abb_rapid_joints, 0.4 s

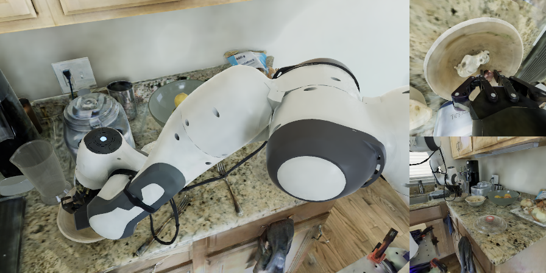R joints 43 46 2 -94 -2 165 45, 548 558 40, 27 29 -92, -6 96 29, 35. Camera 19 450 741, 65 -31 -69, -43 -90 0
MoveAbsJ [43.1,46.0,2.4,-94.0,-2.0,164.7,44.8], vmax, fine, tool0;
g_MoveTo 34.6;

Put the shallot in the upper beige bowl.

MoveAbsJ [45.3,47.2,-0.2,-93.2,-2.5,165.1,46.9], vmax, fine, tool0;
g_MoveTo 0.0;
